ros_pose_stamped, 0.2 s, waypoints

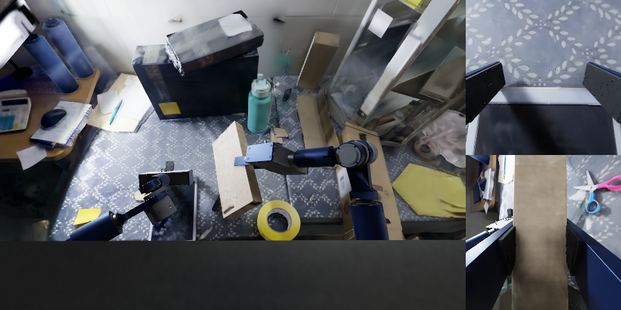R 457 -31 199, 33 66 -68, 12 -74 -66, 35. L 514 217 15, 54 4 -84, 6 -100 0, 86. Base. Head 0 57. Camera 120 2 776, 54 0 -84, 0 -100 0
right_pose: {position: {x: 0.4575, y: -0.0314, z: 0.1990}, orientation: {x: -0.915, y: 0.008, z: -0.180, w: 0.361}}
right_gripper: {position: 0.0354}
left_pose: {position: {x: 0.5142, y: 0.2172, z: 0.0153}, orientation: {x: -0.959, y: -0.031, z: -0.282, w: 0.009}}
left_gripper: {position: 0.0860}
base: {forward: 0.0000, left: 0.0000, turn_left: 0.000}
head: {pan: 0.000, tilt: 0.995}

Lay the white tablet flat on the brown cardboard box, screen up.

right_pose: {position: {x: 0.4574, y: -0.0315, z: 0.1988}, orientation: {x: -0.915, y: 0.008, z: -0.179, w: 0.360}}
right_gripper: {position: 0.0000}
left_pose: {position: {x: 0.4981, y: 0.2152, z: 0.0151}, orientation: {x: -0.959, y: -0.032, z: -0.282, w: 0.009}}
base: {forward: -0.0001, left: 0.0000, turn_left: 0.001}
head: {pan: 0.000, tilt: 0.994}
